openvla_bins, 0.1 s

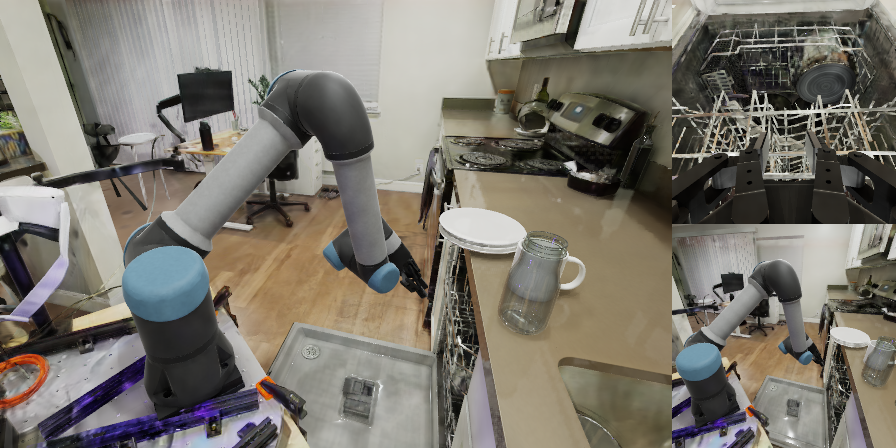R 251 188 947, 62 76 19, 26 -43 87, 34. Camera 405, 0 -90 -44

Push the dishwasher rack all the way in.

done
